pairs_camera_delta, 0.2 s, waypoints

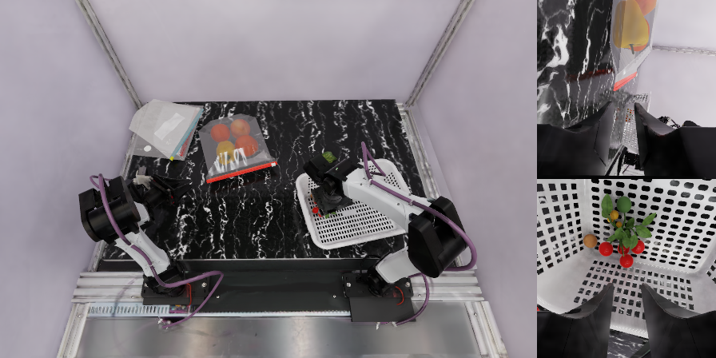R 167 84 939, 16 28 95, 34 89 -32, 33. L -282 17 1009, 56 -56 60, 15 -65 -75, 26. Camera 948, -1 -51 -86

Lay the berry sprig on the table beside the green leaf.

R: position x=-5 y=+0 z=+0 rotation rx=-0.5 ry=-1.3 rz=+0.8 grip=+1 | L: position x=-12 y=+10 z=-36 rotation rx=-1.4 ry=+3.5 rz=+2.0
